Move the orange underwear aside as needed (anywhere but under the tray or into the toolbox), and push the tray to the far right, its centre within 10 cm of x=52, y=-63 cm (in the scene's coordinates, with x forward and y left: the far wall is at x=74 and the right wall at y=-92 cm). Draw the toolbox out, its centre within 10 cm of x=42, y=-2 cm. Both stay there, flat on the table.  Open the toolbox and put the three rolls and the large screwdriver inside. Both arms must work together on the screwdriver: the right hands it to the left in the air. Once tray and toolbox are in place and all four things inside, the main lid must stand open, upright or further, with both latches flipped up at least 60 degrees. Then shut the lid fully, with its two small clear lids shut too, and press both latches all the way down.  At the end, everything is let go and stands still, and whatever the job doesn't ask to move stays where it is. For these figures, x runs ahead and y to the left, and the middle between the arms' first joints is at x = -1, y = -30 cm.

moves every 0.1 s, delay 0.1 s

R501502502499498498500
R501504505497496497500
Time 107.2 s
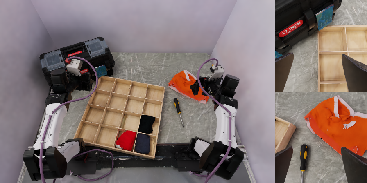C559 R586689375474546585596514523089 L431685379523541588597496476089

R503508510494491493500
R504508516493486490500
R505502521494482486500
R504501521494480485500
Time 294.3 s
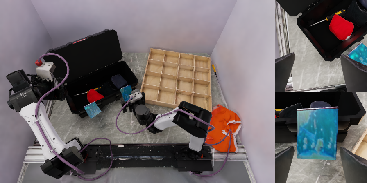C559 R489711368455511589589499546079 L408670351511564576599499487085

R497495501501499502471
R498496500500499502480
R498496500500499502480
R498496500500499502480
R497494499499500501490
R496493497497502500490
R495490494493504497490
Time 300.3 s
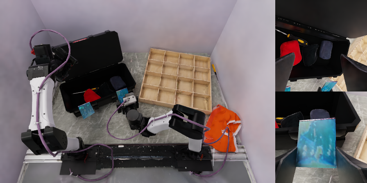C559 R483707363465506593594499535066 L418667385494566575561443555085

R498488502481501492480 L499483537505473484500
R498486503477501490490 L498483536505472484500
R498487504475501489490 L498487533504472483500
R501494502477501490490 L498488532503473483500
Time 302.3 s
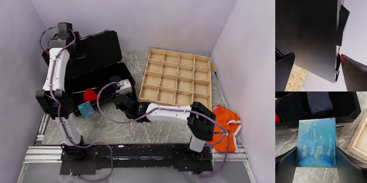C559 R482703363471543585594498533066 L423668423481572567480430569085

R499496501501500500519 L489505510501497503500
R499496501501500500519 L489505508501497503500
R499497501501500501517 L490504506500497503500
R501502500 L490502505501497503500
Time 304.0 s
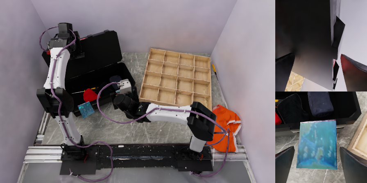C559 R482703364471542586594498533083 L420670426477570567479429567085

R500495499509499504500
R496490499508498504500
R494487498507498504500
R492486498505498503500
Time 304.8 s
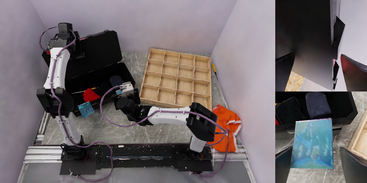C559 R483704364470535589595499532083 L420670426477570567479429567085

R497495498501499500461
R498497500501499500472
R500498500501500499480
R500498500501500499480
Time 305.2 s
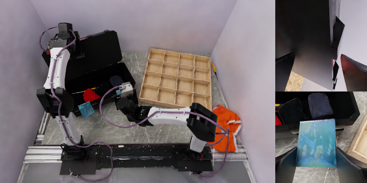C559 R483703363469535588594499534066 L420670426477570567479429567085

R500498500501500499480
L500501499
L501503497
L502506495
L503509493
L502503493
L502500492
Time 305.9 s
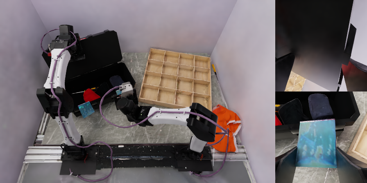C559 R482702363469534589594499534066 L420673425477571566479430568085

L502502490
L502505489
L502506489
L503507488
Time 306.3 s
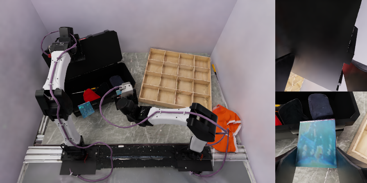C559 R482702363469534589594499534066 L420673425477569569478428565086

L503508487497500501500
L503508488496500501500
L503508488495501501500
L502508488495501501500
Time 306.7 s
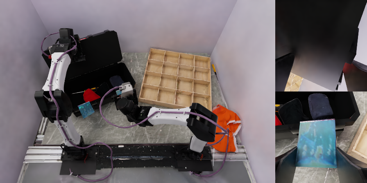C559 R482702363469534589594499533066 L420673425477568570477426564086

L502508488495501501500
L503508488495501501500
L503508488495501501500
L502508489495501501500
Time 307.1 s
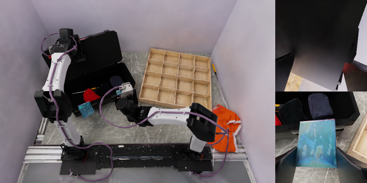C559 R483703363469534589594499533066 L420673424477567570478426564086

L501509490495501501500
L501509493495501501500
L500509495495500501500
L500509495495500501500
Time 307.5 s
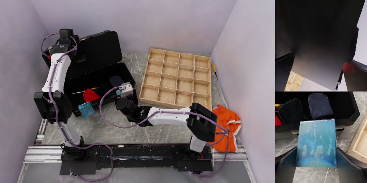C559 R483703363469534589594499533066 L421672423477567570478426563086

L500509496495500501500
L500509495495501501500
L500509496496501500500
L500509496496501500500
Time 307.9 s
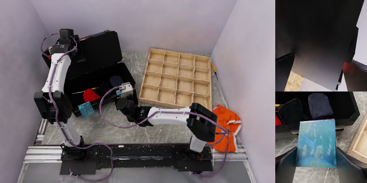C559 R483703363469534589594499533066 L421672423476567570478426564086

L500509496496501500500
L500509496496501500500
L500508496496501500500
L500508496496501500500
L500509496496501500500
L500509497496501500500
L500509497496501500500
L501508495497501500500
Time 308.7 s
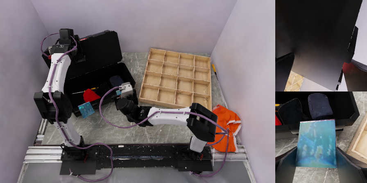C559 R483702363469534589594498534066 L421672423476567570478426564087

L503507494
L506506489499501501500
L509504484501501501500
L511503480502501501500
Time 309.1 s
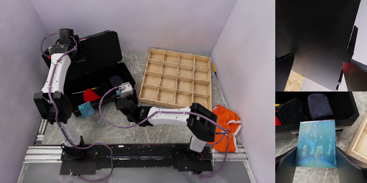C559 R483702363469534589594497534066 L421672422476567570479426564087

L512503479503501501500
L513506481505500502500
L513507482507500502500
L514508481510499503500
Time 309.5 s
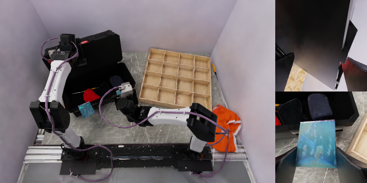C559 R483702363469534589594497534066 L425669413475562574482422560087

L515509480511499503500
L515511481514499503500
L515511482515499503500
L514512484517499503493
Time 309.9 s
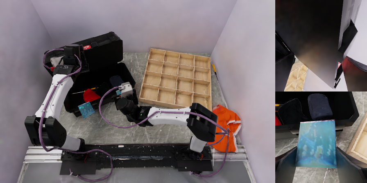C559 R483702363469534589594497534066 L430668403473552581486415550087

L514511486517498504493
L513511487519498504487
L513511488519498505491
L512506489518499504489
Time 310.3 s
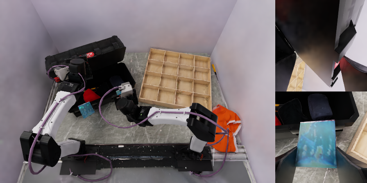C559 R483702363469534589594497534066 L435669394471536589490407535077

L510501492515499504494
L507497498513499503495
L507490498513499502494
L509485497514500501494
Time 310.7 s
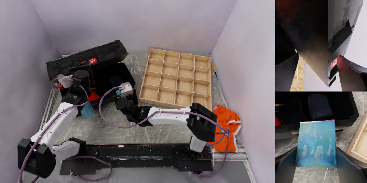C559 R483702363469534589594497534066 L438672388469526592495403525070

L510482497513501501495
L509479498514501500500
L507477503514501498500
L506476506514501496500
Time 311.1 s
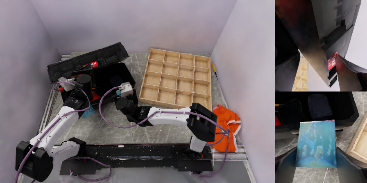C559 R483702363469534589594497534066 L440673385468523592500403524065

L505475508514501495500
L505474509514501494500
L505475509514501494500
L505474509514501493500
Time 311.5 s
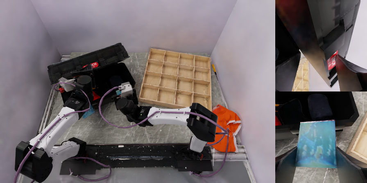C559 R483702363469534589594497534066 L440673384467522592502403524065

L505474508513501493500
L505475508513501494500
L504475506512501494500
L504476505512502494500
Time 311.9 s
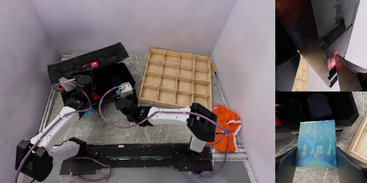C559 R483702363469534589594497534066 L440673386467520592501402521065

L503476504511501495500
L502476503510501495500
L500476502509500496500
L499477501509499496500
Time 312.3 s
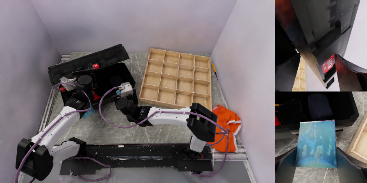C559 R483702363469534589594497534066 L441673386469519593500402520065

L499478501509499496500
L499478501509499496500
L498480501508499496500
L498484500506499497500
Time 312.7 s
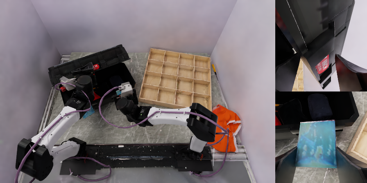C559 R483702363469534589594497534066 L441671387470517594499401517065

L499489500504499498500
L499492499
L499496499
L499498499
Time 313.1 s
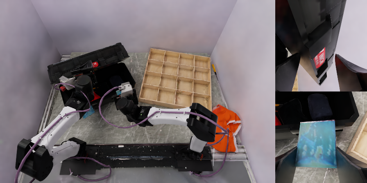C559 R483702363469534589594497534066 L441668387470513594497401512065

hold
hold
hold
hold
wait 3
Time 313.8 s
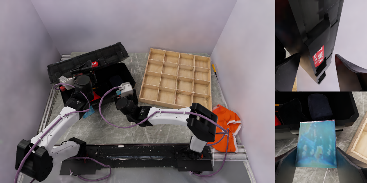C559 R483702363469534589594497534066 L441667387470512595496401512065

L499502500
L499503500
L499503500
L500504498
L501506496
L504509492500500501500
